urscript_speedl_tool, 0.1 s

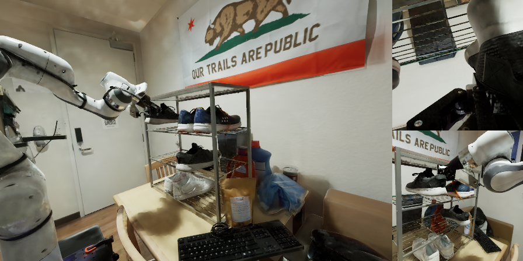R -206 -10 961, 57 49 66, -63 -26 73, 9. Camera 527, -1 12 99, 100 7 0

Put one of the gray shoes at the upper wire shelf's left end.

speedl(in_tool([0.043, 0.099, 0.034, 0.03, -0.01, -0.01]), a=5)
rq_move(254)
